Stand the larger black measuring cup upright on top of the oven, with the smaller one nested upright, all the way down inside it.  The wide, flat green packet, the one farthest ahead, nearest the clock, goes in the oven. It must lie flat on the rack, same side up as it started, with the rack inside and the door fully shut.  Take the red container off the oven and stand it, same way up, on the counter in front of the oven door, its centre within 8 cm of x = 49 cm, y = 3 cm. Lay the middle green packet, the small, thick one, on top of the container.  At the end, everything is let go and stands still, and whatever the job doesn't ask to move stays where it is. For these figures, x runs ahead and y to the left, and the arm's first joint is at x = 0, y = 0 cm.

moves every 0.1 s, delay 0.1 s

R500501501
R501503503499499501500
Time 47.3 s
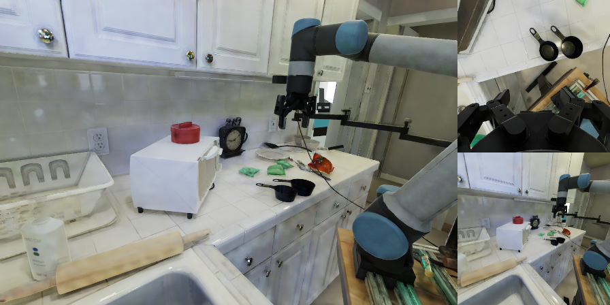C518 R553534428501600500591499542085

R502507506499497502500
R504511509498495503500
R505515511498494503500
R506518514497492504500
R507521516497491506500
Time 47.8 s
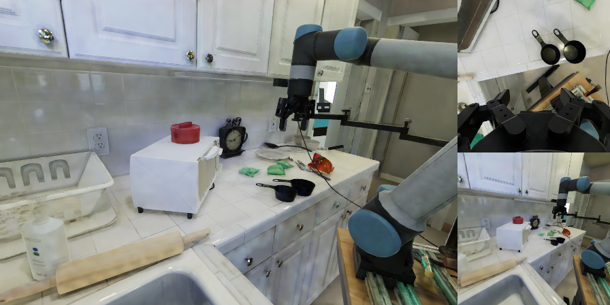C518 R554538432497600498587504549085

R509522518497490507500
R510524519498490508500
R511525521499489508500
R512527522501488510500
R513527522502487510500
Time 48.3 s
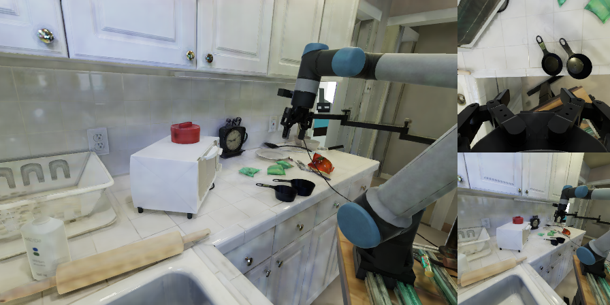C518 R558548442484599494576516563085

R514528523503487511500
R515527523504487510500
R516527523506488511500
R517526522508488510500
R517526521509488510500
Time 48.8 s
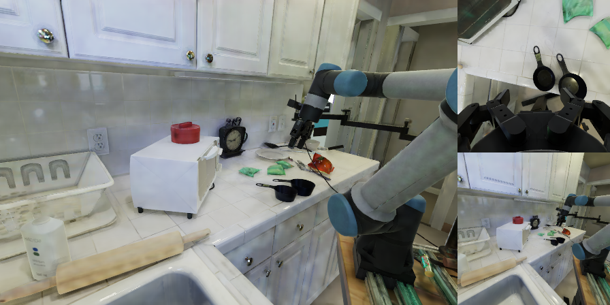C518 R565559453468595498558521579085

R517524520510489509500
R517523519511490508500
R516521518511491507500
R515520516511491506500
R514518514510492505500
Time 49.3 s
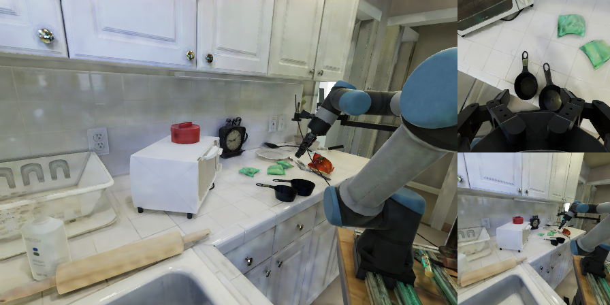C518 R572568462457590508542512590085

R514516512510493504500
R512514510508495503500
R510512507507496502500
R506509505505497501500
R504506502503498501500
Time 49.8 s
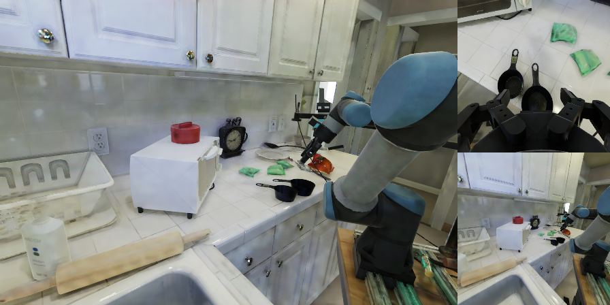C518 R578573467452586517534501594085

R501504500
R501504499
R500503498
R500503498
R499503498
R499503498
R500502499
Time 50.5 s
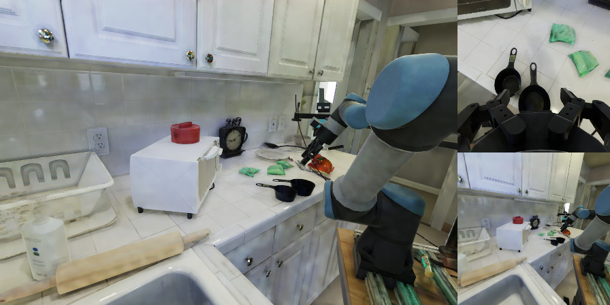C518 R578574467451586517533500594085

hold
hold
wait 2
R496505501500500500460
R492510502500500500460
R489513503500500500460
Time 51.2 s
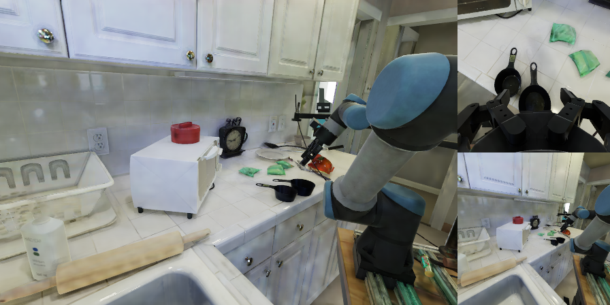C518 R577576467451586517533500594070

R490513503500500500461
R490513503500500500477
R490513503500500500486
R492511502
R492511502
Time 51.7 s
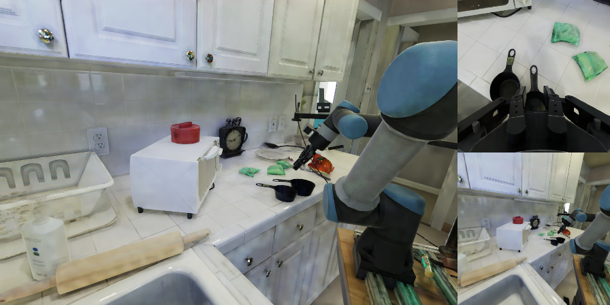C518 R573581469451585517533500594031

R492512503
R490513503
R490513503
R490513503
R490513503
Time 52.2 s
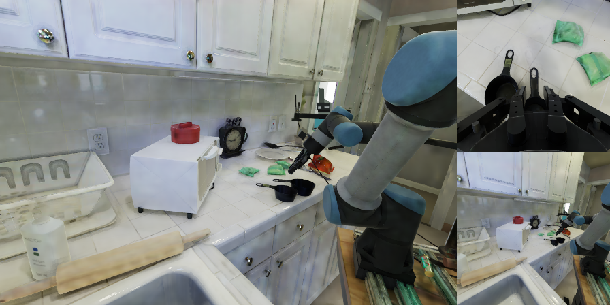C518 R568587470451585517533500594031

R492511502
R492510502
R493509502
R493510502
R494509502
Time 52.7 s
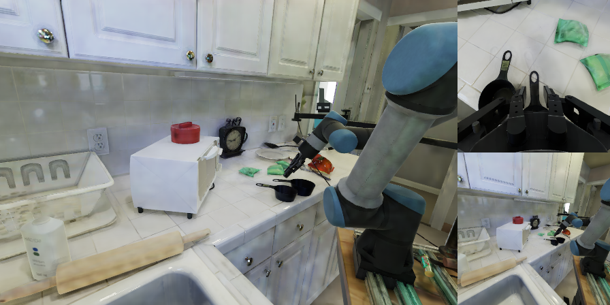C518 R565591472451585517533500594031

R495508502
R495507501
R496506501
R496506501
R497504501
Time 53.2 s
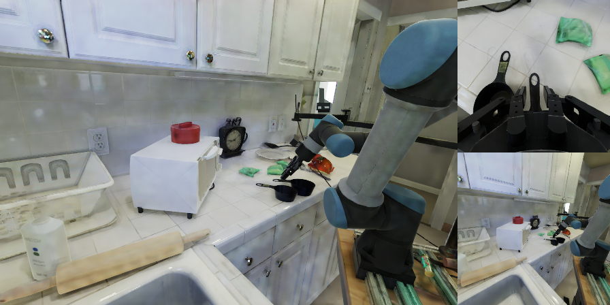C518 R562594472451585517533500594031

R498504500
R498504500
R498505501
R497504501
R498503501
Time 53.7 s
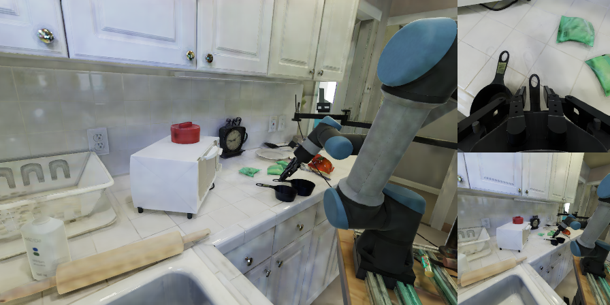C518 R561596473451585517533500594031

R498503500
R499503500
R498503500
R499503500
R498503500
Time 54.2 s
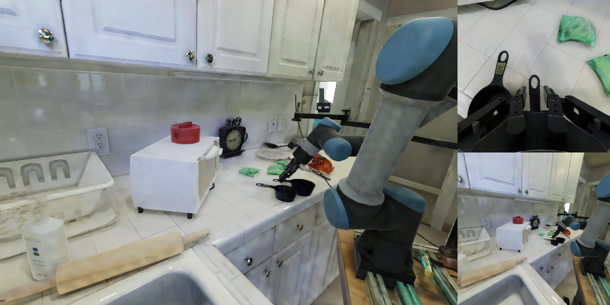C518 R561597473451585517533500594031

R499503500
R499503501
R499502501
R499502501
R498502500
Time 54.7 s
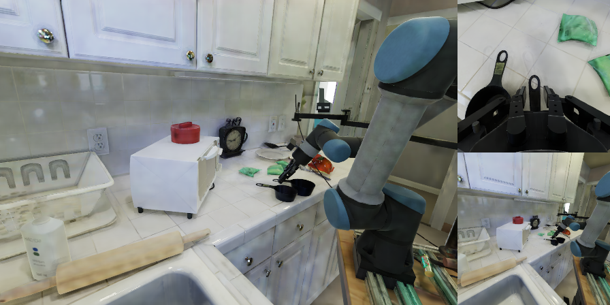C518 R560598473451585517533500594031

R499503501
R499502501
R500501501500500499469
R500500500500500499469
R500500500500500500469
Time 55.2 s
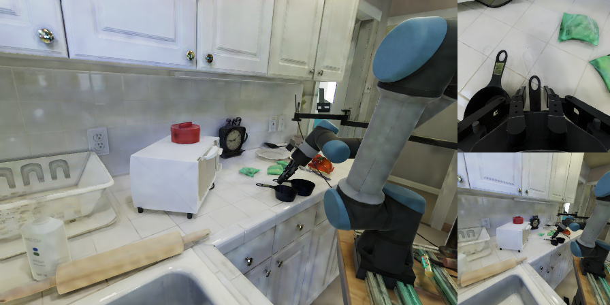C518 R560599473452586517533500594020

R500499501500500500481
R500499501500500500480
R500499501500500500480
hold
hold
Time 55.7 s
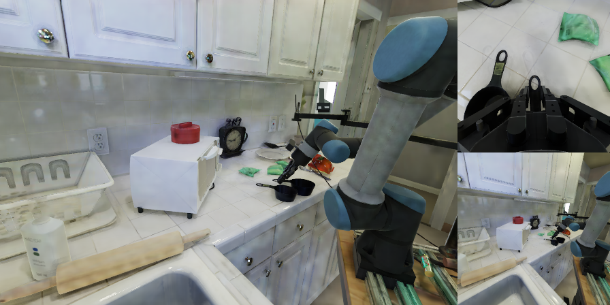C518 R560599473451586517533500594020

hold
hold
R499478499
R498455498500499500490
R487441489501497500490
R476446480501495500490
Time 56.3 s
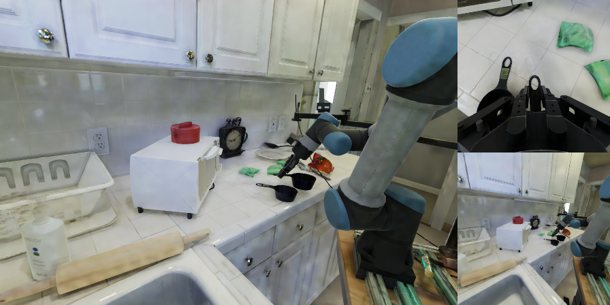C518 R559587472451586516532501595020

R466452471501493500490
R463455469500493500490
R461457466500492500490
R461457466500493500490
R461457466501492500490
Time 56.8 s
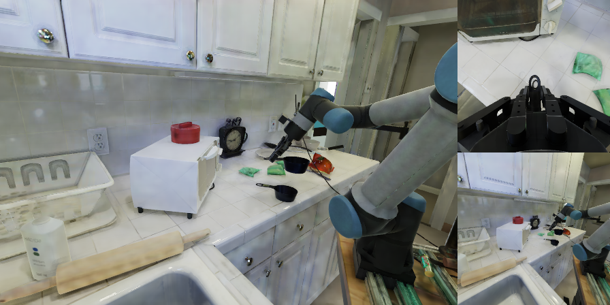C518 R542567458450586510521501598020

R461457466501493500490
R461457466501492500490
R461457466500492500490
R461457466500492500490
R461458465500493500490
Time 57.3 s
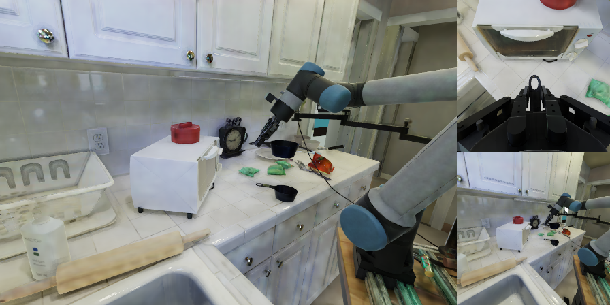C518 R524547443449586505509500600020

R476473478500496500490
R490489491
hold
hold
hold
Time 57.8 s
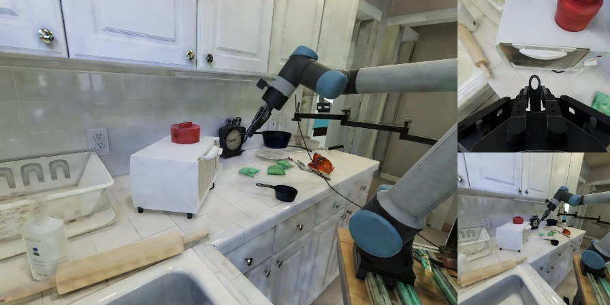C518 R518541437449586503506500600020

R495497500500499500490
R481493500500497500490
R460488500500494500490
R438486498500492500490
R419487493500490500490
R405492485500489500490
